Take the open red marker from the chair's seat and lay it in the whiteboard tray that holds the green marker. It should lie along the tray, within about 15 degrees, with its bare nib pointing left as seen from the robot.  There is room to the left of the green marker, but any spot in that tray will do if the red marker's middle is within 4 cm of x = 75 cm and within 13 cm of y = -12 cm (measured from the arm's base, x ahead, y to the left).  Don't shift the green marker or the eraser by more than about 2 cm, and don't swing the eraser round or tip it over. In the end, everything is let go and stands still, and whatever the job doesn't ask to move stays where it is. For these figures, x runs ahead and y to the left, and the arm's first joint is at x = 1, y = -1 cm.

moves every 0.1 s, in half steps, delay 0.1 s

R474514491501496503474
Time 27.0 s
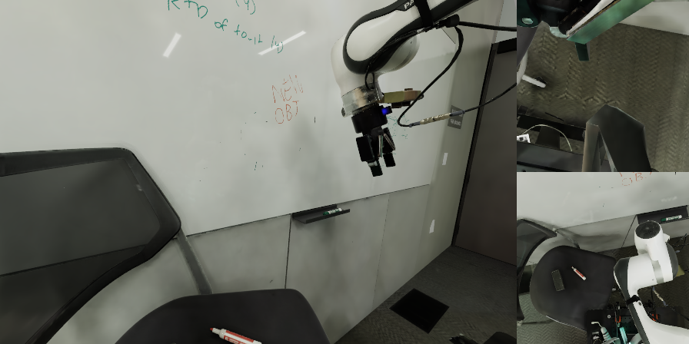C508 R585517380537592488427520435088e624433291

R449526482499492506474
R424538473500488509478
R432536476500490509488
R430540476502490510500
R426542474501492512500
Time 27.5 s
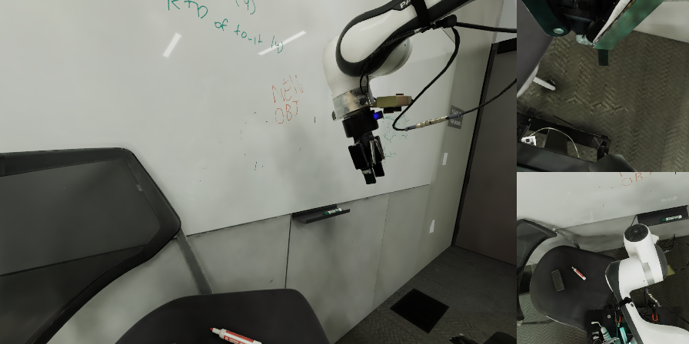C508 R576522377535593490432518429062e623433291

R419546471503492512500
R432538475502494510500
R430538476502494510500
R426540474501494512500
R416546472501492512500
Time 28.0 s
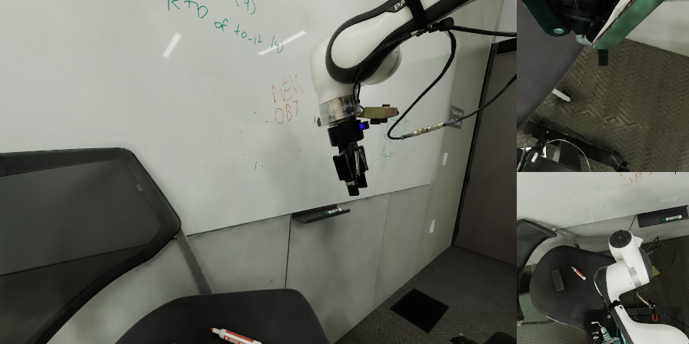C508 R563529372530595492436514424062e621433293

R432540476502494510500
R430542476502494510500
R426544474501494512500
R418546473501492513500
R432540476501494512500
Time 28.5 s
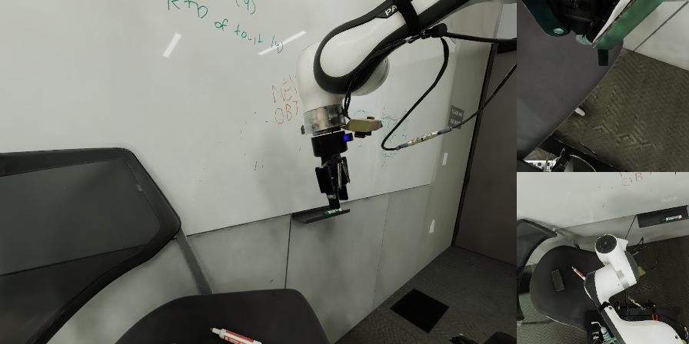C508 R550537367526597495442511420062e618434295

R430542476501494512500
R426544474501494512500
R419550471501492512500
R432542475500494509500
R431544474500494511500
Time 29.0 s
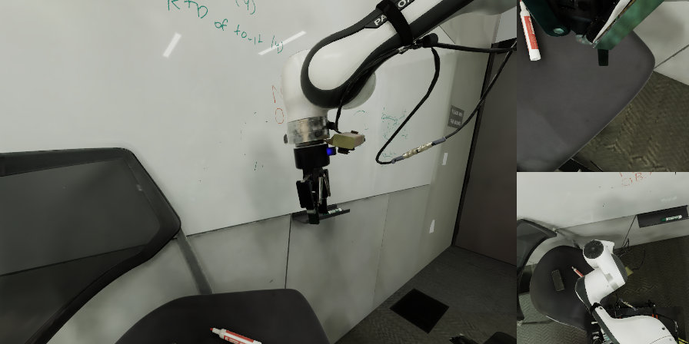C508 R537545362521598497447509415062e614434299

R428546475500494511500
R420552473501492513500
R432544476500494511500
R430546476500494511500
R427550477500494511500
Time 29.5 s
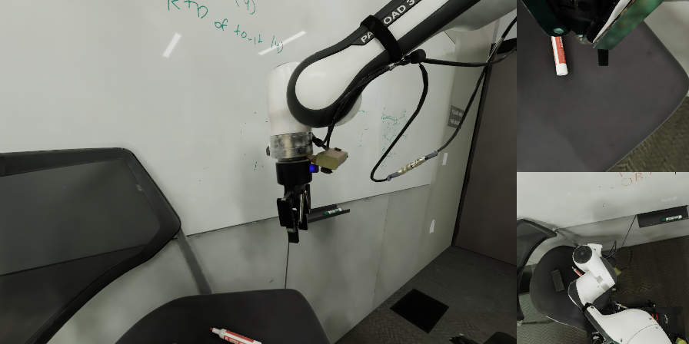C508 R526553358515599498453506412062e608436303

R420554478501492512500
R432544481500494509500
R430548485500492509500
R427552487502492510500
R421558487504490511500
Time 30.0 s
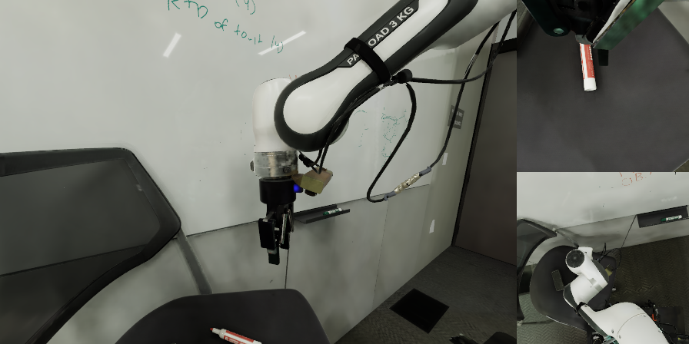C508 R515563352509600498458502409062e602438308

R432550490503492508500
R432556490503492508500
R432560492502492510500
R430566491504490511500
R438558492502492510500
